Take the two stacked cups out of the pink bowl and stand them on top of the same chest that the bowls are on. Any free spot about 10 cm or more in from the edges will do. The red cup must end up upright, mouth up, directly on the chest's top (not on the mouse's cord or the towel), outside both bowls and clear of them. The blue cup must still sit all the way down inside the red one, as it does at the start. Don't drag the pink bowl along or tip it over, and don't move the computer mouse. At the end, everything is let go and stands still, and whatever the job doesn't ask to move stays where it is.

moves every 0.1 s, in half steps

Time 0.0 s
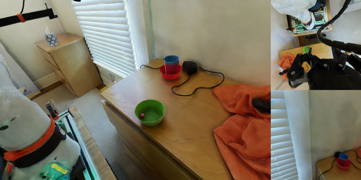C539 R451507371479594475451512587088e393444295

R522518510502500499500
R543538517507500498500
R564556525509500496500
R576566526511500497500
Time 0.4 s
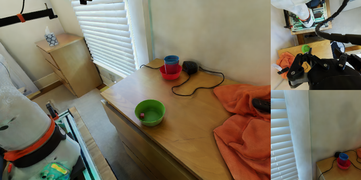C539 R455511374480596478452510587088e394444296

R583568523512498495500
R585566524512498495500
R585564524512498495500
R583562523512498495500
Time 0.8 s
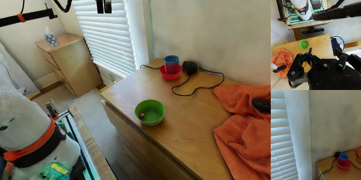C539 R466521379482597484453506588088e400442300

R583562523512498495500
R583564521512498493500
R583564521512498493500
R583564521510498492500
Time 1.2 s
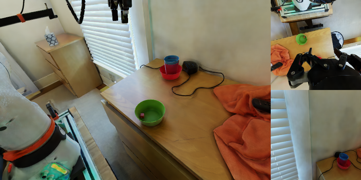C539 R477531384484598490453501588088e406442304

R583562523510498494500
R585562524510496494500
R585564524512496495500
R587564524512496495500
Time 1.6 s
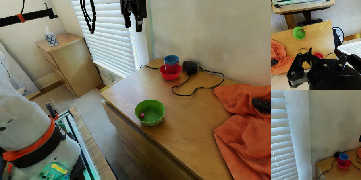C539 R488540388487599496453497588088e413442309

R586562526512498495500
R584560528512498495500
R585560530512498495500
R587558533512498495500
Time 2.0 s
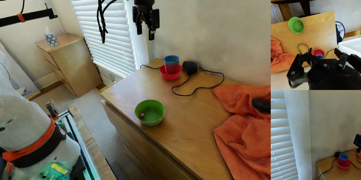C539 R498550391490600501452494588088e421443314

R586558534514498495500
R588558535514498495500
R586558536514498495500
R585560538515498498500
